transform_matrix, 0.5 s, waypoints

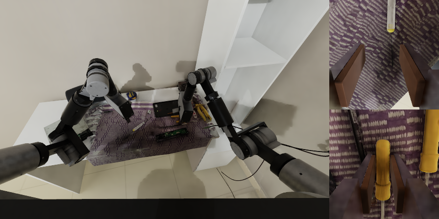R 590 -91 18, 0 11 -99, 100 3 0, 13. L 532 185 114, 7 -7 -100, -69 -72 0, 29. Base. Head 0 49. Camera 135 0 634, 66 0 -75, 0 -100 0
right matrix: -0.033 0.999 -0.001 0.590 0.994 0.033 0.106 -0.091 0.106 0.002 -0.994 0.018; gripper: 0.013
left matrix: 0.717 -0.694 0.067 0.532 -0.690 -0.720 -0.071 0.185 0.097 0.004 -0.995 0.114; gripper: 0.029
base: 0.000 0.000 0.000
head: 0.000 0.849

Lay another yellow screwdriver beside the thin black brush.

right matrix: -0.033 0.999 -0.007 0.588 0.994 0.033 0.103 -0.093 0.103 -0.004 -0.995 0.025; gripper: 0.014
left matrix: 0.720 -0.692 -0.051 0.541 -0.690 -0.722 0.046 0.173 -0.068 0.002 -0.998 0.095
base: 0.000 0.000 0.002
head: 0.000 0.847
